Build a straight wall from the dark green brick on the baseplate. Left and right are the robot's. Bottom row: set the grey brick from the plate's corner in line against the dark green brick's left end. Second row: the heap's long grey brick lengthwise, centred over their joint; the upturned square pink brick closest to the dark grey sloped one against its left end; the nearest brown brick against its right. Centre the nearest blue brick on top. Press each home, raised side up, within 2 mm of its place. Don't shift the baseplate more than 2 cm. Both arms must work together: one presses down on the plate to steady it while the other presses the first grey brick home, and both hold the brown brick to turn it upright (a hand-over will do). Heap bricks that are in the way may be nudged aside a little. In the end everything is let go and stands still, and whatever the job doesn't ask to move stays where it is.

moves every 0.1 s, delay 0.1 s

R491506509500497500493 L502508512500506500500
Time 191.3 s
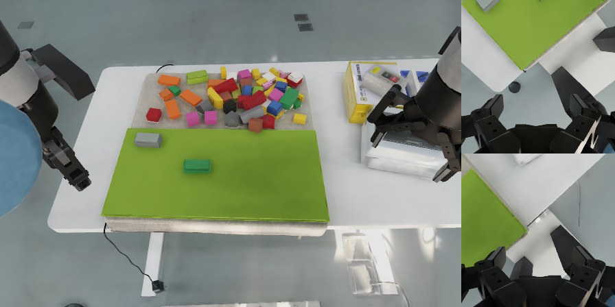C555 R561595314501600500574500433085 L433597313497600498574501433085

R481511518500494500493 L503515524500512500500
R467521532500489500481 L506528544500522499487
R459526539499487500488 L507534553500527499487
R454530545499485500477 L508540560500531499481
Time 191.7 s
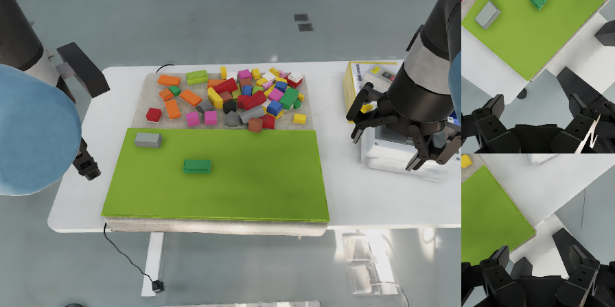C555 R553599322501600501580500440071 L434602324497600499561501421078

R453530545499485500488 L508539560499530499492
R454530545500485500476 L507539560499530499485
R453530545499485500487 L508539561499530499492
R454529544499485500476 L508539560500531499483
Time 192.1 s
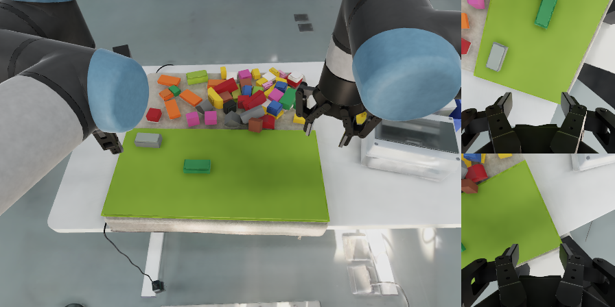C555 R537610339501600501590500456047 L438616346499600499526500404060

R453530544499485500488 L508540560500531499490
R454529544500485501477 L505539547500523499491
R454530545500485501488 L503539534500514499500
R454529545499484500472 L501529517500505499500
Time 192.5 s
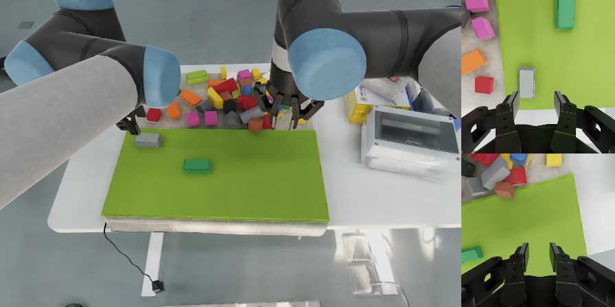C555 R520620356500600501597500474023 L441630366500600500492500400046

R453530545499484500483 L500521509
R464523533499488500484 L499510502
R475517523500492500500 L499506500
R490509509500497500500 L499502498
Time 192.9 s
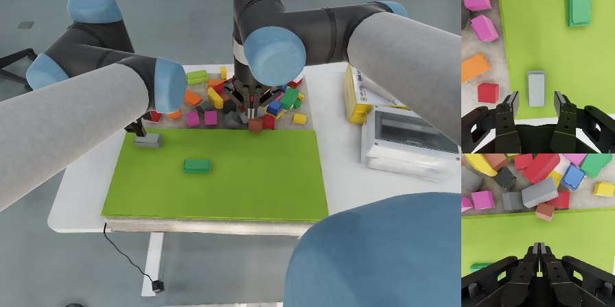C555 R506629371500600500600500491001 L441637370500600501489501401046

R495505504 L499502498
R500502499 L499502498
R500502499 L499502499
R500502499
R500502499
R500502499
R500501499
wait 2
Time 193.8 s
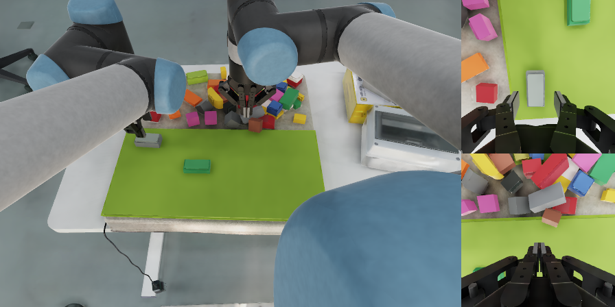C555 R504630373500600500600500493001 L441637369500600500489500401046

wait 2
R502511492 L497512501
R503520484 L495525503500499501500
R505533478 L495530503
R505536478 L498526502
R504535487 L499519500
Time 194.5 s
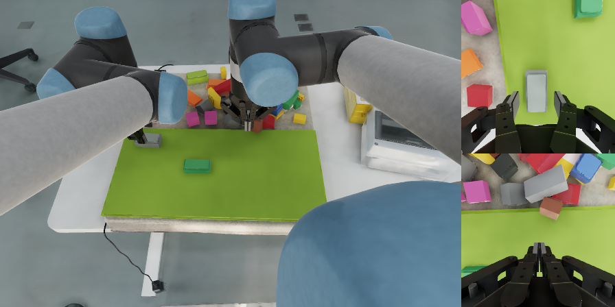C555 R505639367500600500600500493001 L440645370500600500490500400046

R502528496 L500515500
R501518504 L500508501
R501512503 L500505501
R501505502 L500502501
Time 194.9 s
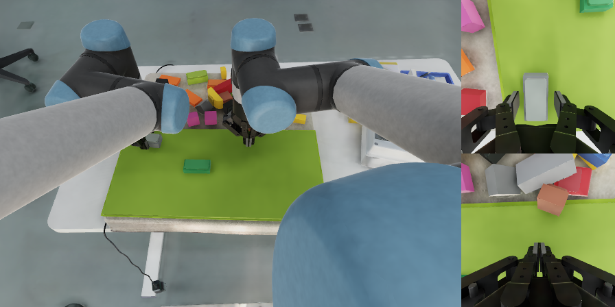C555 R506649365500600500600500493001 L440650370500600500490500400046

R501502501
hold
hold
L500499501500500500460
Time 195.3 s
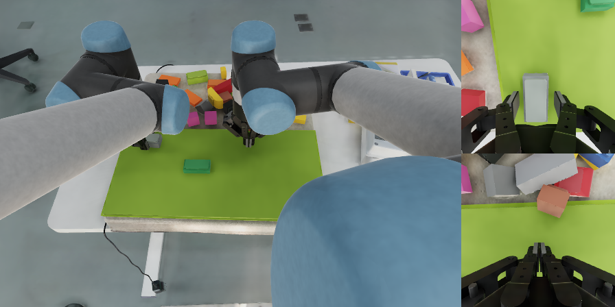C555 R506650365500600500600500493001 L440651370500600500490500400046

L500499501500500500460
L500499501500500500460
L500499500500500500470
L500499500500500500470
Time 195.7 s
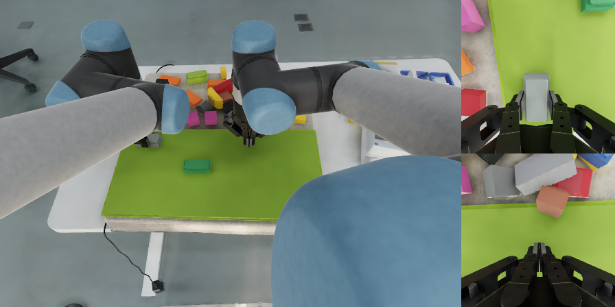C555 R506650365500600500600500493001 L440650370500600500490500400030

L500499500500500500470
R499503498 L500492500
R499506497 L500485500
R499507496 L507476493
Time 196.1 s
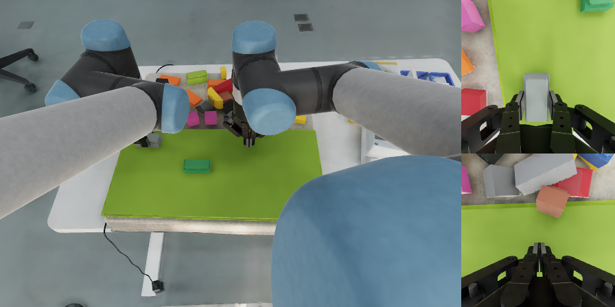C555 R506650365500600500600500493001 L440649370500600500490500400030

R500506497 L513472486
R500504497 L526480470500499499490
R500503498 L534491459500498499490
R500503498 L538502454
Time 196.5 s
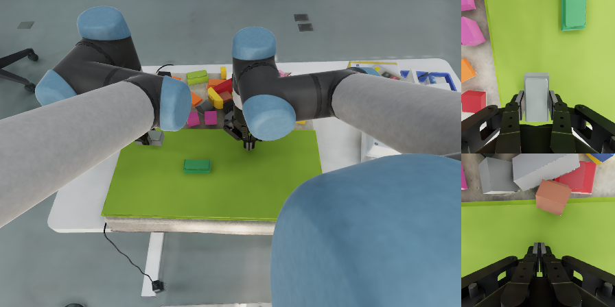C555 R506652364500600500600500493001 L445642363500600500491500400030

R500502498 L535503459500498500490
R500502498 L522506476
R500502499 L510507489
R500502499 L502505499
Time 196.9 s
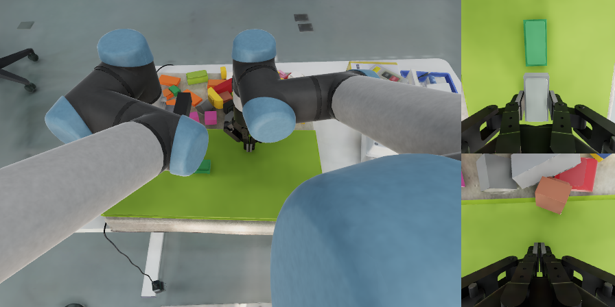C555 R506653363500600500600500493001 L455644351500600499494499400030

R500502498 L501502499
R500502498
R500502498
R500502498
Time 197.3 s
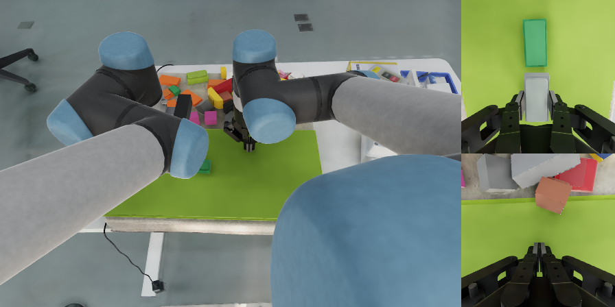C555 R506653364500600501600500493001 L455644351500600499493499400030

R500502498
R500502498
R500502498
R500502498
R500502498
R500502498
R500502498
R500502498
R500502498
R500502498
R500502498 L501504499500499501490
R500502498 L502508499500497501490
R500502498 L502511499
R500502498 L501511500
R500502498 L501510500
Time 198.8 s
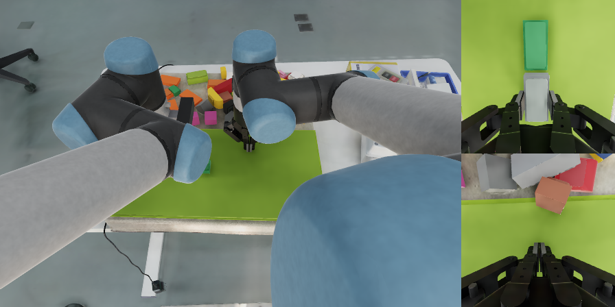C555 R506653364500600501600500493001 L456647350499600500496500400030

R500502498 L501509500
R500502498 L502507500
R500502498 L502506500
R500502498 L501505500
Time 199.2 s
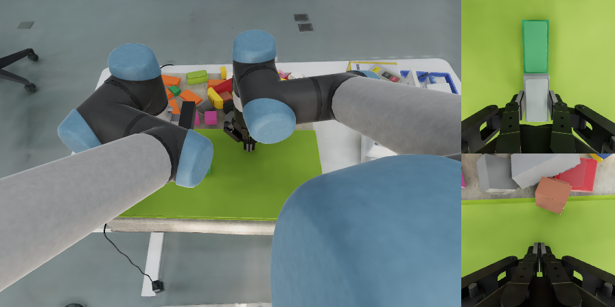C555 R506653364500600501600500493001 L457649350499600500496500400030

R500502498 L500505500
R500502498 L500504500
R500502498 L500504500
R500502498 L500503500
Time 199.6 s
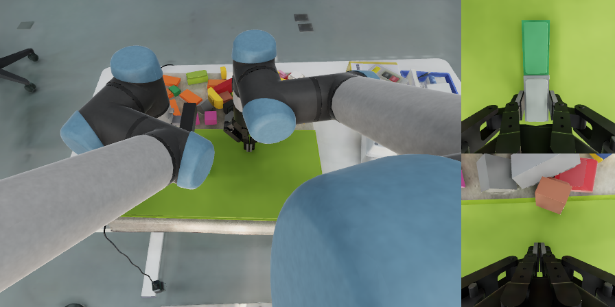C555 R506653364500600501600500493001 L457650350499600500496500400030

R500502498 L500503500
R500502498 L500502500
R500502498 L500502500
R500502498 L500502499
R500502498 L500502499
R500502498 L500502499
R500502498 L500502499
R500502498 L500502499
R500502498 L500502499
R500502498 L500502499
R500502498 L500502499
R500502498 L500502499
R500502498 L500502499
R500502498 L500502499
R500502498 L500503499
R500502498 L500503499
R500502498 L500504499
R500502498 L500504499
R500502498 L500504499
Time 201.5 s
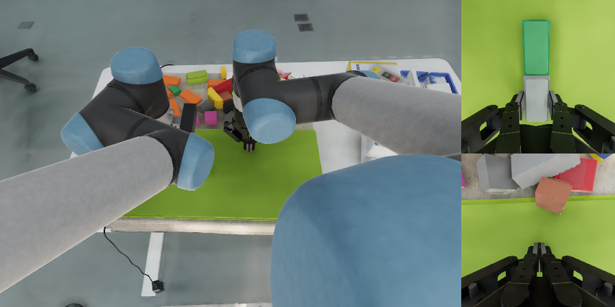C555 R506653364500600501600500493001 L457651350499600500496500400030

R500502498 L500504499
R500502498 L500504499
R500502498 L500503499
R500502498 L500502499
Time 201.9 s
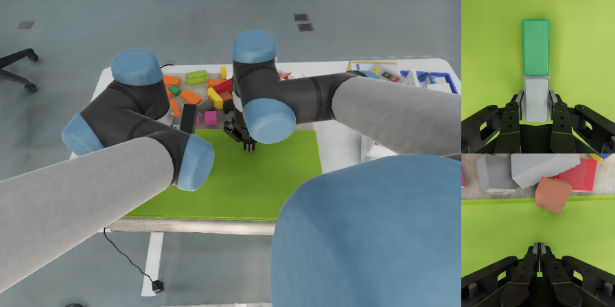C555 R506653364500600501600500493001 L457651350499600500496500400030

R500502498
R500502498
R500502498
R500502498
R500502498
R500502498
R500502498
R500502498
R500502498
R500502498
R500502498
R500502498
R500502498
R500502498
R500502498
R500502498
R500502498
R500502498
R500502498
R500502498 L500502499
R500502498 L500502499
R500502498 L500502499
R500502498 L500502499
R500502498 L500502499
R500502498 L500502499
R500502498 L500502499
R500502498 L500502499
R500502498 L500502499
R500502498 L500502499
R500502498 L500502499
R500502498 L500502499
R500502498 L500502499
R500502498 L500502499
R500502498 L500502499
R500502498 L500502499500500500514
R500502498 L500501499500500500514
R500489500 L500501499500500500514
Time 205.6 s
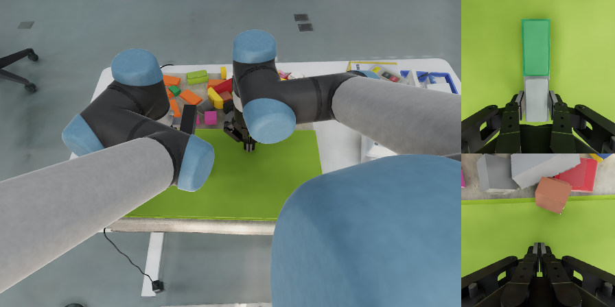C555 R506653364500600501600500493001 L457652350499600500496500400033

R500476501 L500500499500500500508
R500460507500499499514 L500495500
R500453513502498498500 L500489500
R499462517507493495517 L500480501
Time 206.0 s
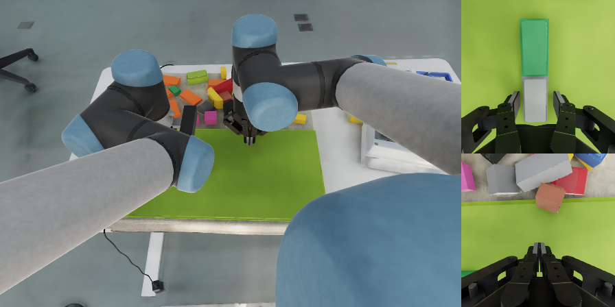C555 R506644365500600500600500494008 L457651350499600500496500400044

R499476517511489492505 L500474501
R498488518513485490519 L500476501
R499489519513486490516 L500482501
R498491519513486490531 L500491502
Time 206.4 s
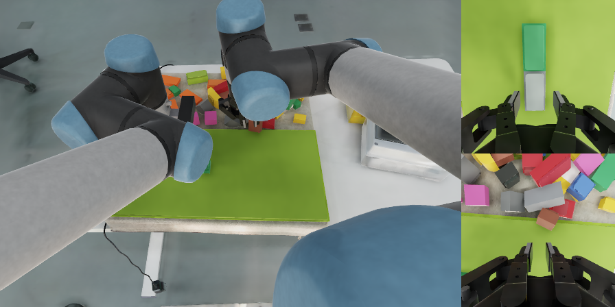C555 R506636372511598515599488509029 L457644350499600499496499400044

R498493519513486490521 L501494502
R498496518512485490534 L500497502
R499498517512486490522 L500497502
R500506516508490493518 L500497502
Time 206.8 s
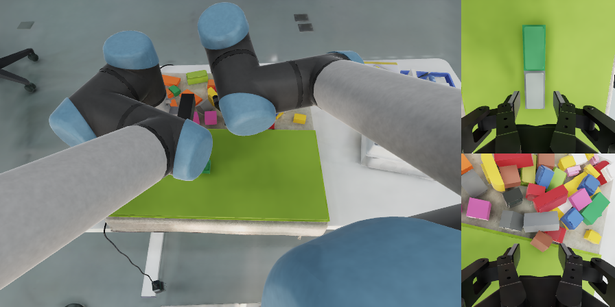C555 R506634379518593531594475521056 L457643350499600499496499400044

R501512516505495496505 L500497502
R502514511 L500498501
R502511507
R501505503
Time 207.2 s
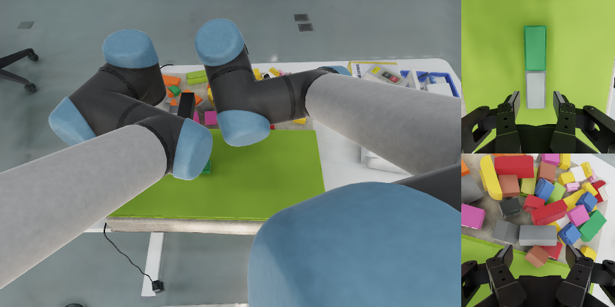C555 R507638384520590538591469526068 L457643350499600500496500400044

R500503501
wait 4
R501504502
R501507504
R502509505
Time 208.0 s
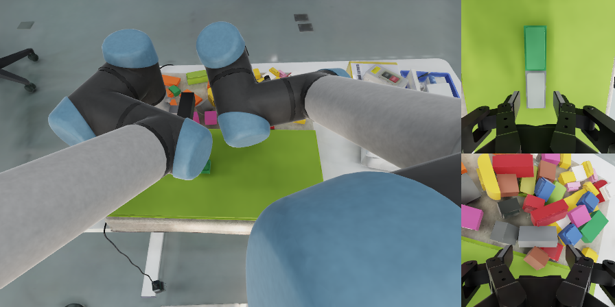C555 R507639384520590538591469526068 L457643350500600500496500400044

R501508504500501501500
R501507504
R501507503
R501506503
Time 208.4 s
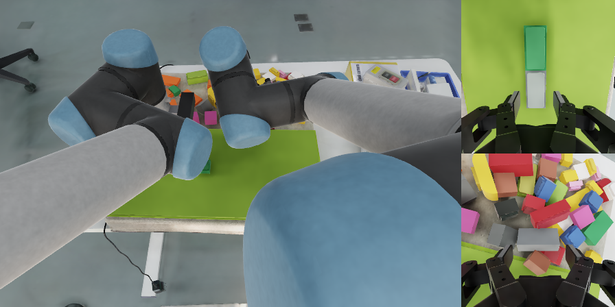C555 R507642386520590538592469525068 L457643350500600500496500400044

R501506503
R501506502
R501505502
R501504502
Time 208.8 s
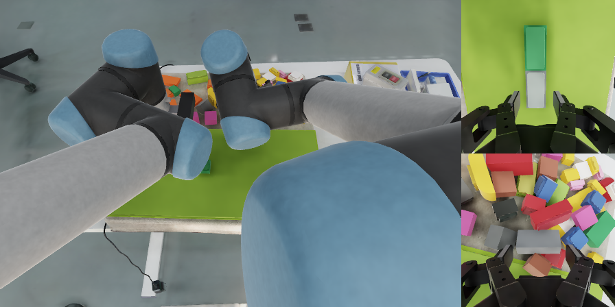C555 R508645387520590538592469525068 L457643350499600500496500400044

R501504502
R501503502
R501503502
R501503501
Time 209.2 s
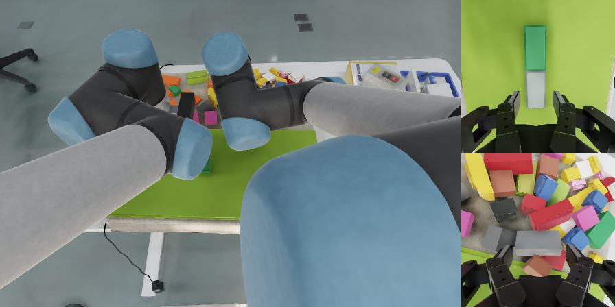C555 R508646387520590538592469525068 L457643350499600500496500400044

R501503501
R501502501
R501503502
R500503501
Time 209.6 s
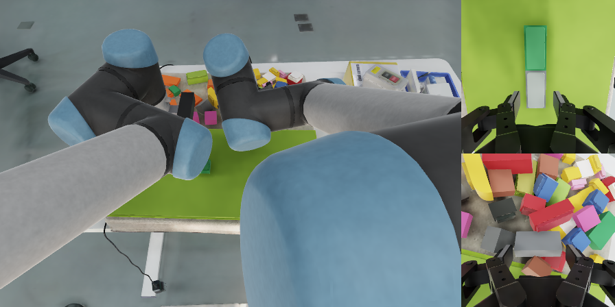C555 R509647387520590538592469525068 L457643350499600500496500400044

R500503501
R500502501
R500502501
R500502501
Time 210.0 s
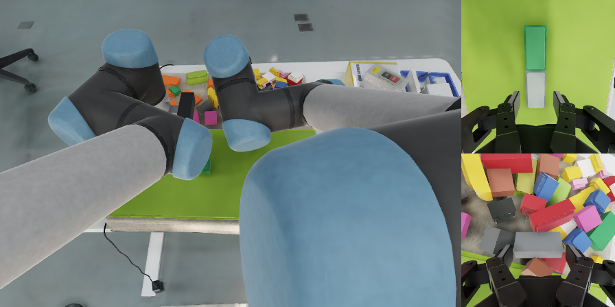C555 R509648388520590538592469525068 L457643350500600500496500400044

R501502501
R501502501
hold
hold
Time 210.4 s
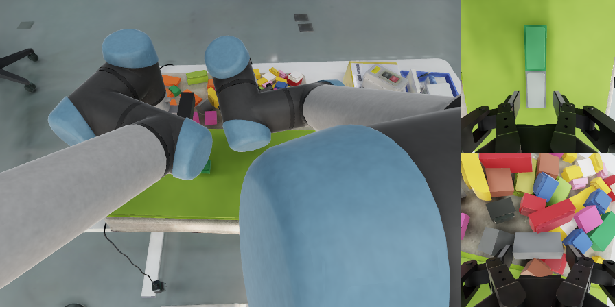C555 R509648388520590538592469525068 L457643350500600500496500400044

hold
hold
R500500500499500500460
R500500500499500500460
R500500500500500500460
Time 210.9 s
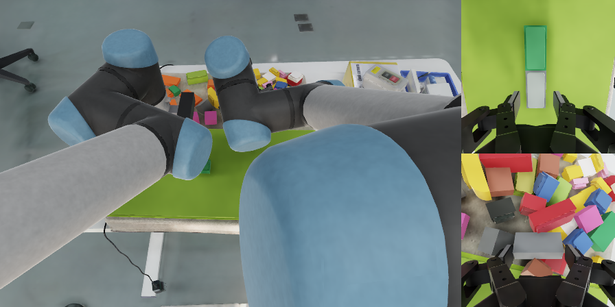C555 R509648388520591537592469525063 L457643350500600500496500400044

R500499500500500500460
R500499500500500500460
R500499500500500500460
hold
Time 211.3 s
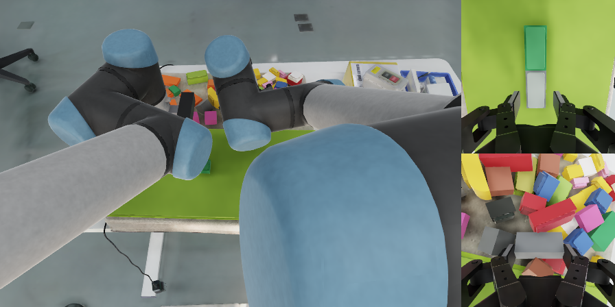C555 R509648388520591537592470525060 L457643350500600500496500400044

hold
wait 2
R500496499
R500493497
R500488495
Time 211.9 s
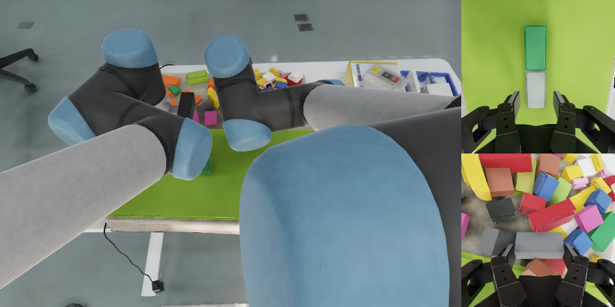C555 R509648388520591537592470525060 L457643350500600500496500400044

R499484494
R497472490498501501490 L503494501506503499500
R495461485496502502490 L507487503512506499500
R492462486488508507490 L514477504522511498500
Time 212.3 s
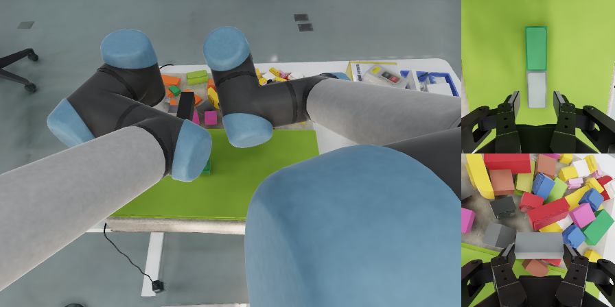C555 R509641385520591536592470525060 L458641350500600504494504400044

R489470488481512512490 L518473505528514498500
R486477491475515515490 L520470505531516497500
R485477491475515515490 L520470505531516497500
R485478492475515514490 L520469504531516497500
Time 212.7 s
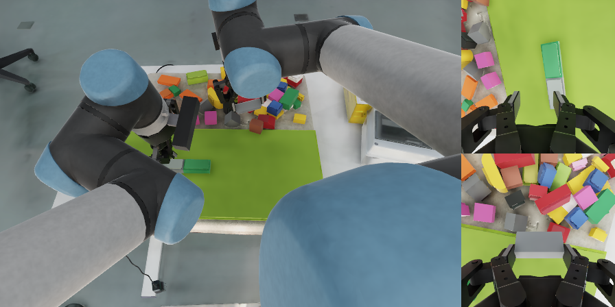C555 R504630380507600506599492515060 L464629353509590542477543412044

R485478491475516514490 L520469504531516497500
R486480491475515514490 L520469504531516498500
R485479491475515514490 L521470504531516498500
R485479492475515514490 L521471503531515498500
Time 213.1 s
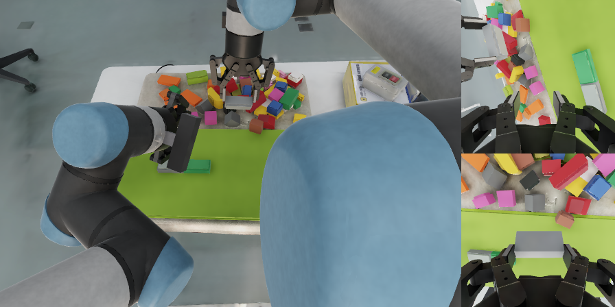C555 R499623377490597478599510497060 L471619355522570568467571438044

R485479492474515514490 L520471503530515498500
R486479493474516514490 L519476504529515498500
R486479493474515514490 L518480505528515498500
R485479493475516514490 L517491512517509499500
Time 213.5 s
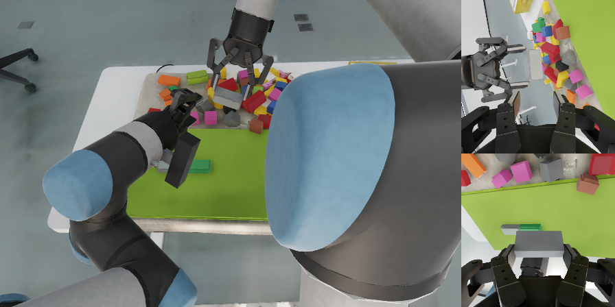C555 R494615373466582453593523473060 L478607357539538584462590477044

R485479492475515514490 L516498518507504500500
R489484494481512511490 L512504517
R493489497486508508490 L508506512
R497496500494504503490 L503505505
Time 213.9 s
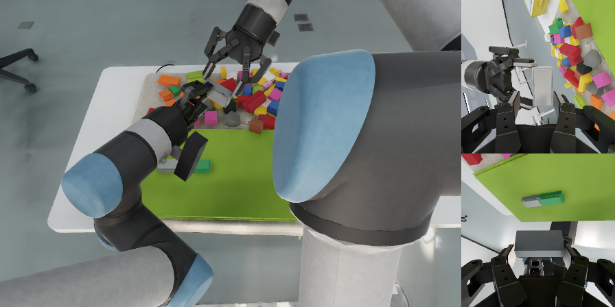C555 R489608370445559441583527451060 L483605362544528585462592489044

R498499501 L502504502
L500503500
L501503500
L501503500
